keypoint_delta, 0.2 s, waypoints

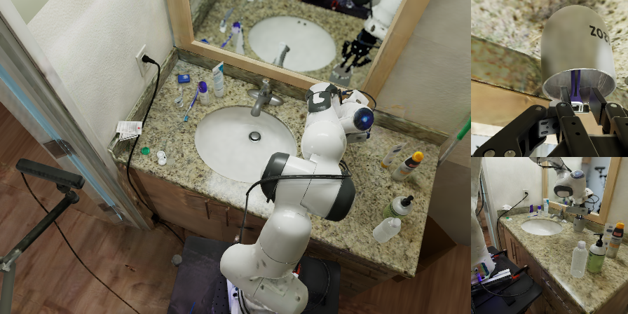R 354 1244 824, -6 80 60, -99 0 -11, 27. Camera 1371, 0 89 45, 100 0 0

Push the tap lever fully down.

R495464486499500497509507491
